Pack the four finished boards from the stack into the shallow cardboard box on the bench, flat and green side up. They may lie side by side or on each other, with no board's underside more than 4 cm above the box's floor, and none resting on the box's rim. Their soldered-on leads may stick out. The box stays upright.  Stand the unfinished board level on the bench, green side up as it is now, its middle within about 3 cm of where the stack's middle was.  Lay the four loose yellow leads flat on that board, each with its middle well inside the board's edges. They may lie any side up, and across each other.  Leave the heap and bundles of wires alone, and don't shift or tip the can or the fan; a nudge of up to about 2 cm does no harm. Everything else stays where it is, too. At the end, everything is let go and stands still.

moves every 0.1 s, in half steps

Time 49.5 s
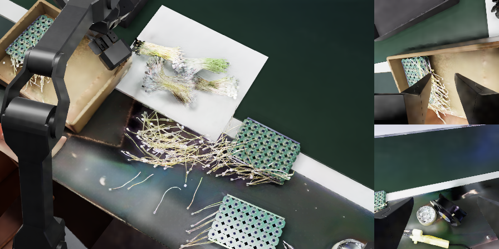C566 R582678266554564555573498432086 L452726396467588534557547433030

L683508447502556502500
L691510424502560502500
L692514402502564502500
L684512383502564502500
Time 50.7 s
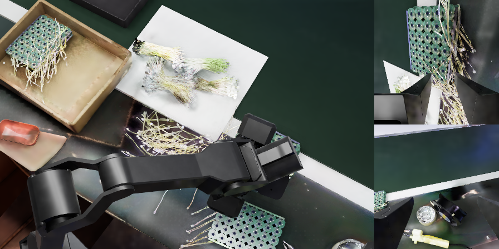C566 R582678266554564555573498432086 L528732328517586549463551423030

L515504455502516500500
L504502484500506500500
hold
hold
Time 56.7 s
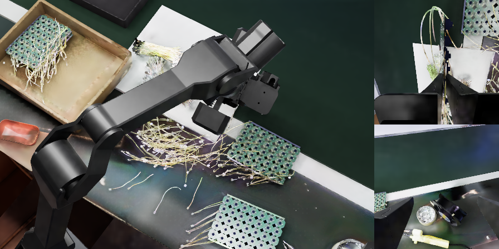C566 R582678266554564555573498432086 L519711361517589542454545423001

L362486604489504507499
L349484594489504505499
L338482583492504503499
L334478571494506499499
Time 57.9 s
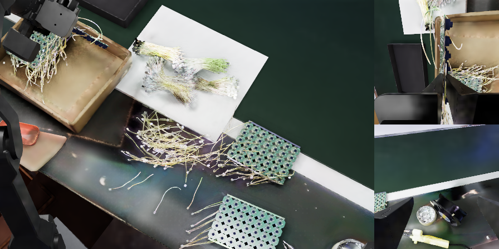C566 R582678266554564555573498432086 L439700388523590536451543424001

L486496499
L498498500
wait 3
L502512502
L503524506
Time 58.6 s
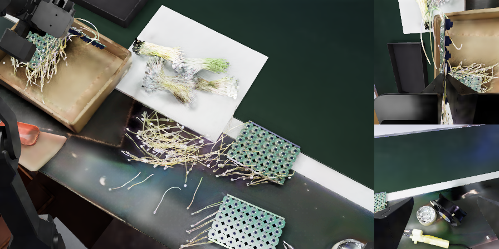C566 R582678266554564555573498432086 L437701388524590536451543425001

L503526506
L503524506
L503526506
L503526506
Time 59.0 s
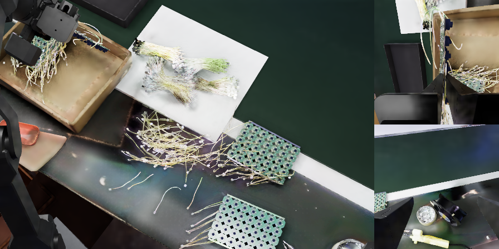C566 R582678266554564555573498432086 L438706389524590536451544425001

L504526504
L503526506
L503524506
L501524506
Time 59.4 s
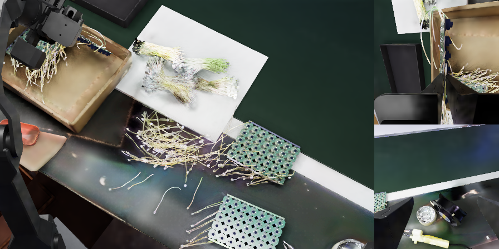C566 R582678266554564555573498432086 L439711390524590536451544425001

L503528506
L503524506
L504526504
L504528504
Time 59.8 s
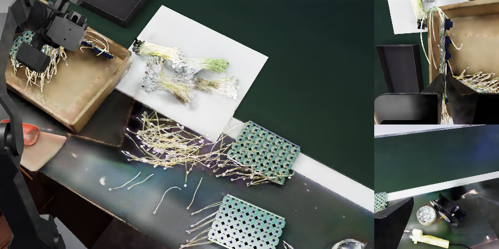C566 R582678266554564555573498432086 L440716391524590536451544425001

L503526506
L503526506
L503528506500502500499
L501522506
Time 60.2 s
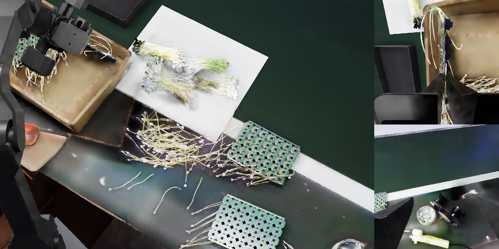C566 R582678266554564555573498432086 L440721392524590536450543425001

L501516506
L506516505
L506518505
L505518507
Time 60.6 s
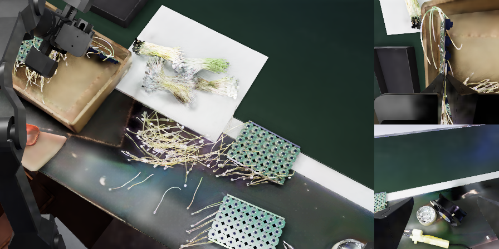C566 R582678266554564555573498432086 L441724393525590536450544425001

L502510504500500500529
L500504500500500500529
L500500498500500500523
hold
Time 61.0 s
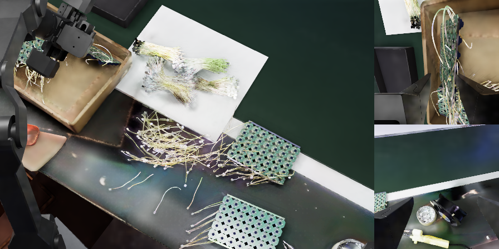C566 R582678266554564555573498432086 L442725393525590536450544425032

hold
hold
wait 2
L496510496500500500508
L493520491500500500508
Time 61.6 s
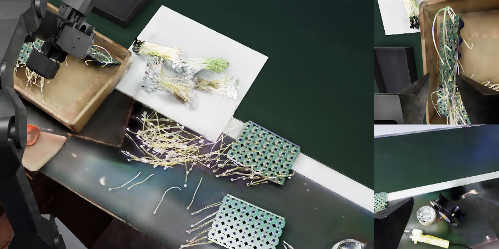C566 R582678266554564555573498432086 L441726393525590536450544425037

L494528495500500500522
L500528500500500500517
L502526504500500500526
L502528500500500500514
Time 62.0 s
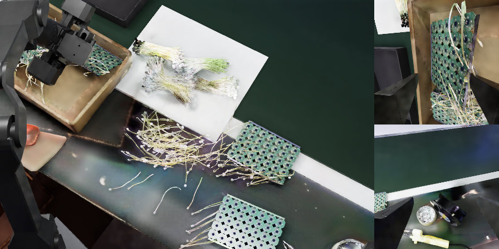C566 R582678266554564555573498432086 L441731393524590537450544425071

L498530500500500500516
L496530498500500500505
L496530498500500500505
L498530496
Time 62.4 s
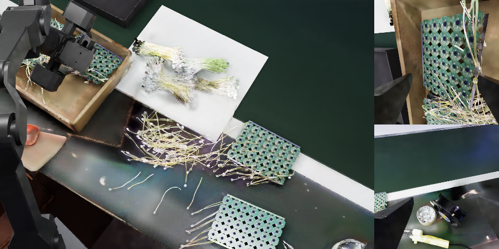C566 R582678266554564555573498432086 L440736392524590537451544425082

L498524496
L498520496
L495504491
L491488487
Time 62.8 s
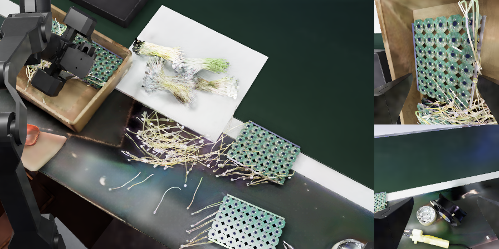C566 R582678266554564555573498432086 L440739391524590537451544425082

L493476489
L495472493
L496476496
L498476498500500502480
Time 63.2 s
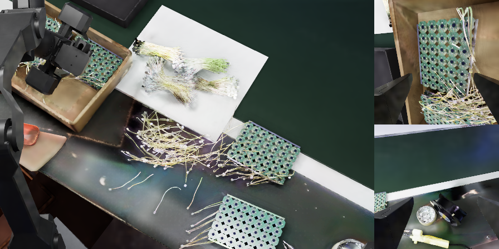C566 R582678266554564555573498432086 L439735389525590537451544425082

L500474498498500500480
L498470500500500500493
L498474498500500500510
L500474498500500500460
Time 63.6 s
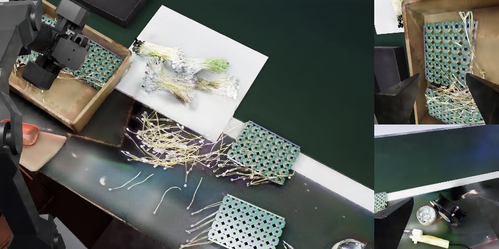C566 R582678266554564555573498432086 L439729389524590537451544425060

L500472498500500500466
L500470500500500500480
L500470500
L500474500500500500505
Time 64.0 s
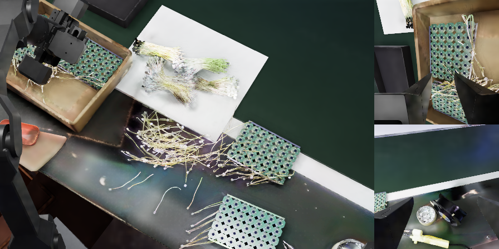C566 R582678266554564555573498432086 L439723389524590537451544425026

L500486500
L498496500
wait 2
L506502501
L524504499498500502500
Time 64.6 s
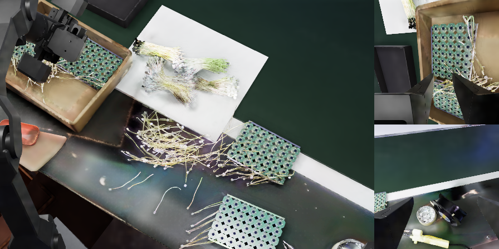C566 R582678266554564555573498432086 L439722389524590537450544425025

L551510493496500502500
L578514488492500501500
L596518482492498501500
L617520474492498503500
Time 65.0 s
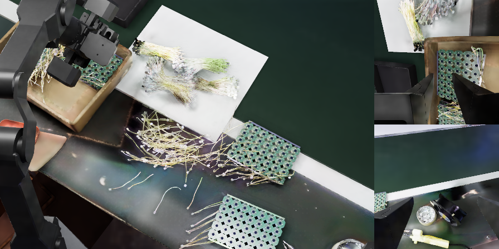C566 R582678266554564555573498432086 L456724386523592532450539423025

L629524462492498503500
L638522448494498503500
L642524435496496504500
L641522421498496504500
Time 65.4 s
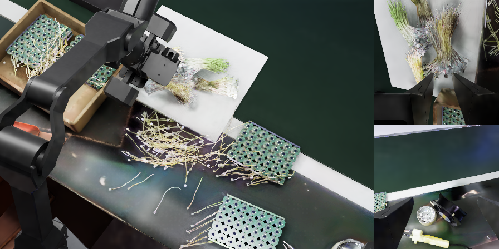C566 R582678266554564555573498432086 L480728377520594529450535421025

L636520410500496504500
L629518399502496502500
L620518390504496500500
L607516387506496499500
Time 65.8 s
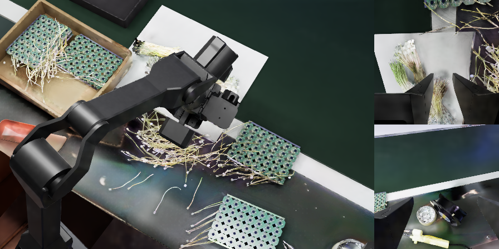C566 R582678266554564555573498432086 L510732354517593531450535421025

L593514385506496499500
L578510392506496497500
L565510398507498495500
L550508409507498495500
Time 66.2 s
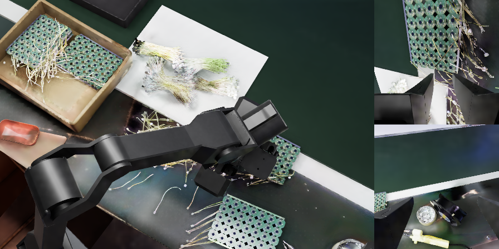C566 R582678266554564555573498432086 L525734333518591536452541422025

L536506423505498494500
L524504444
L513502469502500498500
L505500490
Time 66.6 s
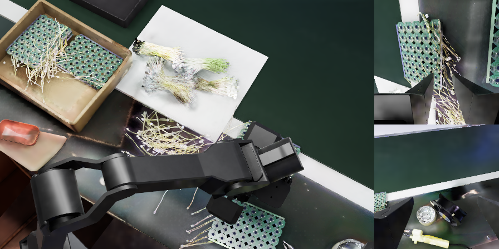C566 R582678266554564555573498432086 L529735323520590539454543423025

hold
hold
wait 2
L503510506500500498505
L508520515500500498505
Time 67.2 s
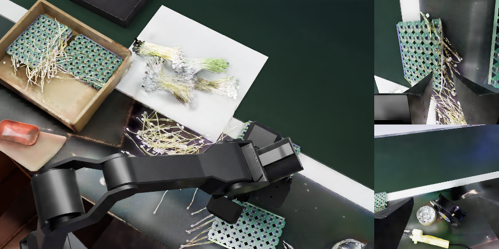C566 R582678266554564555573498432086 L530736324521590539455544423028

L510522517
L510520515
L510520517
L510520515500500498500
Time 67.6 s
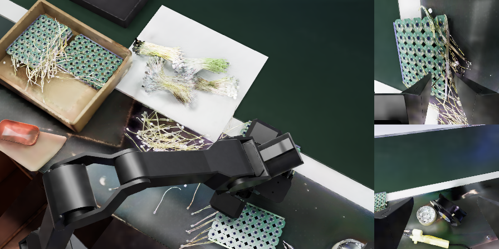C566 R582678266554564555573498432086 L531740327521590539455544423030

L510522515
L509524513
L507524511500500500494
L506522505500500500494
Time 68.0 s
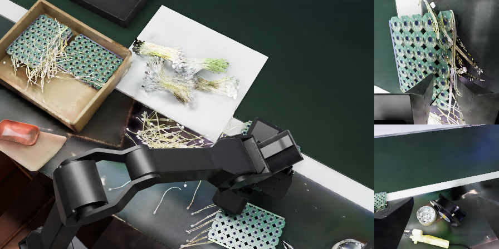C566 R582678266554564555573498432086 L533745330522589539455545423023

L502514502500500500476
L500508500500500500478
L498508500500500502482
L498508498498500502483
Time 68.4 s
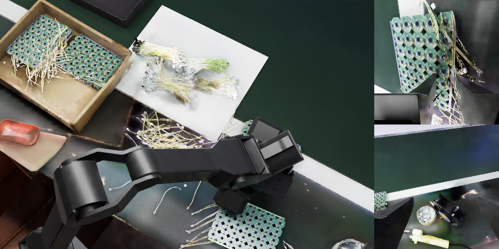C566 R582678266554564555573498432086 L533745331522589541456546423018

L500506500498500502483
L498506500
L496496498
L496484496
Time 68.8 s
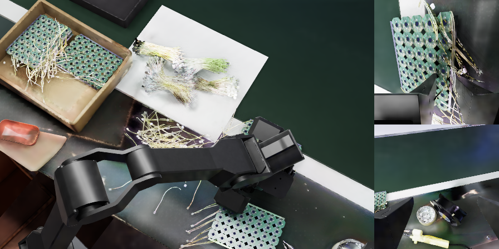C566 R582678266554564555573498432086 L534744331522589540456546423016

L496482498
L500480500500500500486
L500478502500500500488
L500480502500500500489
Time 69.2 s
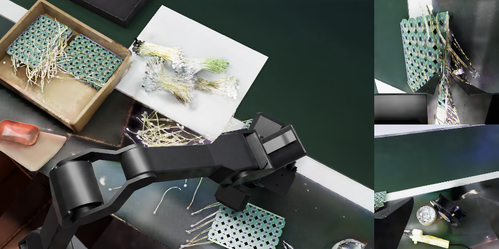C566 R582678266554564555573498432086 L534739331522589540456546423010

L502478504498500502490
L505476509498500502491
L505478509500500500492
L507480509500502500493
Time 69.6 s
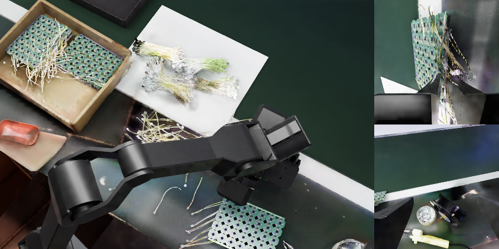C566 R582678266554564555573498432086 L534735333521589540456545423007

L507478511500500500494
L507480511500500500494
L507482511
L509480513
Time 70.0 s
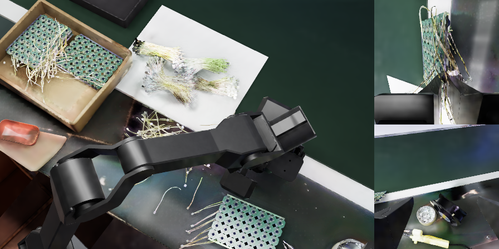C566 R582678266554564555573498432086 L536731335521589540455545423004

L509480513
L510482515
L510482517
L511484513
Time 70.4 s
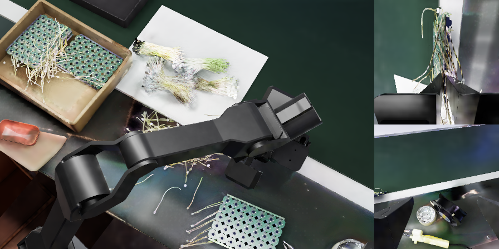C566 R582678266554564555573498432086 L538728339521589540455545423002

L507480511
L507478513
L509476513
L505472509
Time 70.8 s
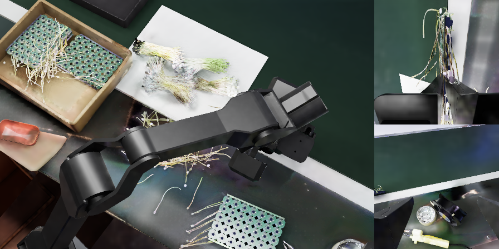C566 R582678266554564555573498432086 L539724341521590539455545422001

L502470502
L500468498
L500468500
L500468500
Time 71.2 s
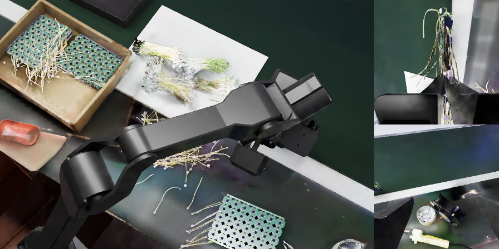C566 R582678266554564555573498432086 L539718341521590539455544422001

L500468500
L502476498
L502492498
hold
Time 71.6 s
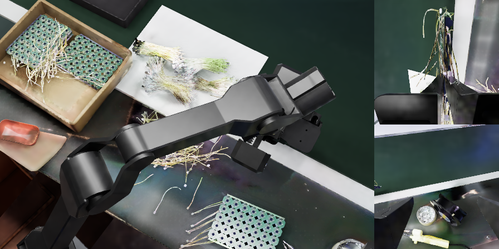C566 R582678266554564555573498432086 L539714341521590539455545422001

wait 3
L495496506
L479498526
L458496550498500504499
L438492574495502506499
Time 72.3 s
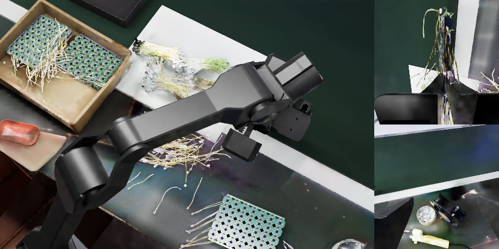C566 R582678266554564555573498432086 L534714348520590538455543422001

L418488590495502506499
L397486600495502506499
L378484602495504506499
L361482600495504506499
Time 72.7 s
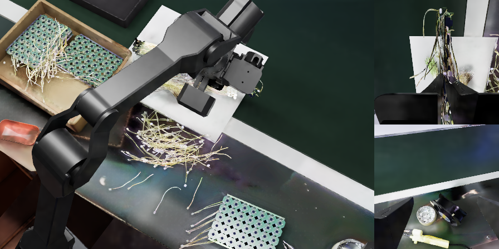C566 R582678266554564555573498432086 L512711368517592534452538421001

L349482592496504504499
L338480581
L334478569500504500500
L333476553502506498500
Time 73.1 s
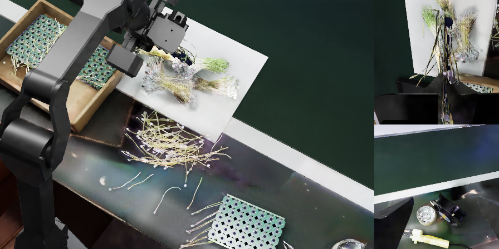C566 R582678266554564555573498432086 L479706384518593533451537421001

L339476537502506498500
L349478522504504498500
L366478512506502499500
L385480504506502499500
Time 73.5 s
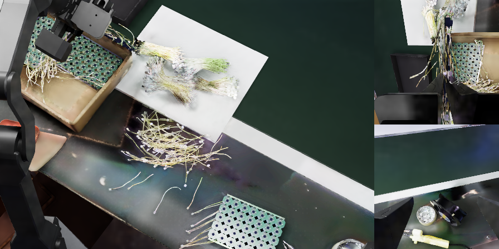C566 R582678266554564555573498432086 L450702388521591535450541424001

L406486496504502498500
L432488495504502498500
L460492496
L484498498
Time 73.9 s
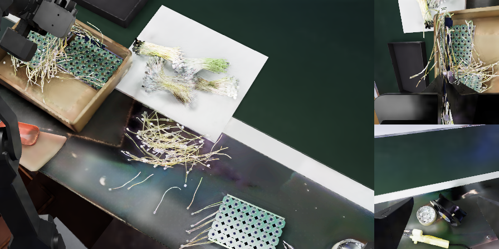C566 R582678266554564555573498432086 L437700388522590537450543425001

hold
hold
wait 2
L504512502
L506522505
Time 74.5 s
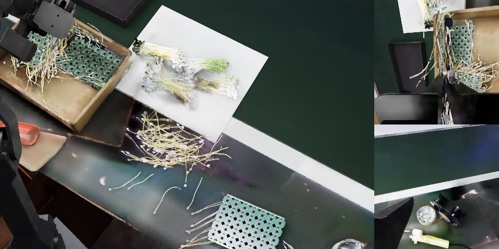C566 R582678266554564555573498432086 L438701388523590537450543425001

L505528507
L503526508
L505528509
L503528506
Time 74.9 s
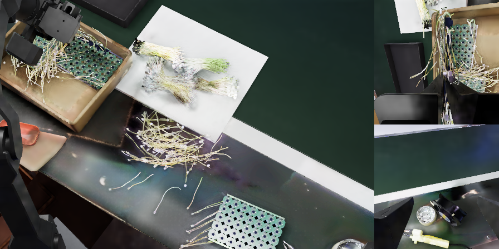C566 R582678266554564555573498432086 L439706389523590537449543425001

L505528507
L505528507
L503526506
L503528506
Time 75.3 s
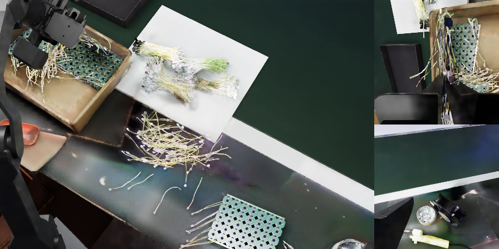C566 R582678266554564555573498432086 L440712390523590537449543425001

L505528507
L505528507
L505528507
L503528508
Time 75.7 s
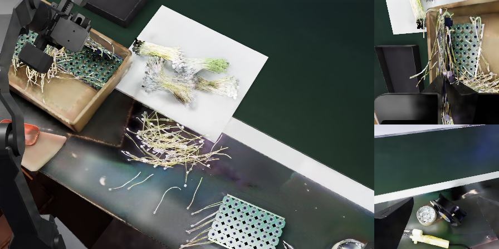C566 R582678266554564555573498432086 L441716391523590537449543426001

L505526509
L505522507
L503518506
L503518506
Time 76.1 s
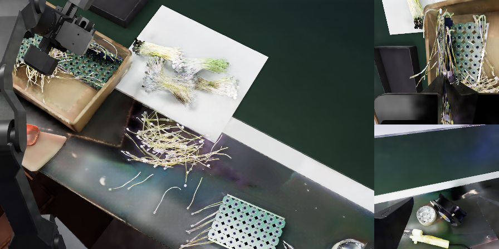C566 R582678266554564555573498432086 L442721393523590537449543426001

L503520508
L503510506502500500530
L502506502500500500530
L500504500500498500523
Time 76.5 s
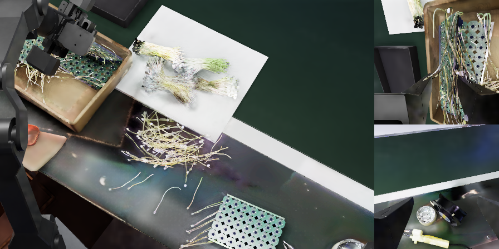C566 R582678266554564555573498432086 L442723394523590538449544426031

hold
hold
hold
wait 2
L498512496500500500510
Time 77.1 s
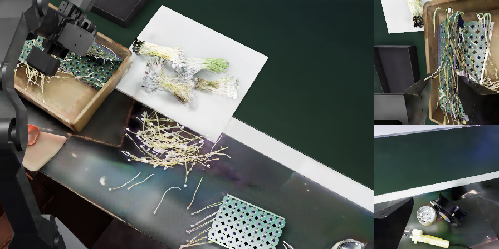C566 R582678266554564555573498432086 L442723394523590538450544425030

L493520491500500500510
L494528495500500500525
L500532500498500500519
L504538502498502500529
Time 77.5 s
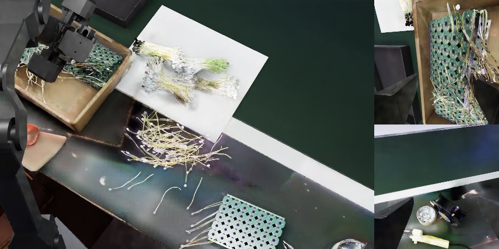C566 R582678266554564555573498432086 L441728393522590538450544425068

L502530500500500500516
L500530500500500500511
L496528496
L496528496
